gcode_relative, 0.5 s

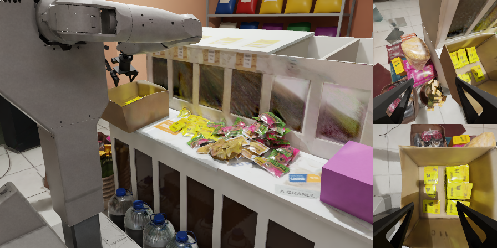R 438 291 210, 11 41 -91, 99 -5 10, 89. L 494 542 248, 66 -31 -69, -36 -93 7, 89. Camera -385 -1064 534, 65 68 -34, 72 -69 0

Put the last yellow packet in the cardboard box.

T1 G91 G1 X0.2 Y0.2 Z-0.5 A0.0 B0.0 C0.0 S89.8
T2 G91 G1 X0.0 Y0.0 Z0.0 A0.0 B0.0 C0.0 S89.9
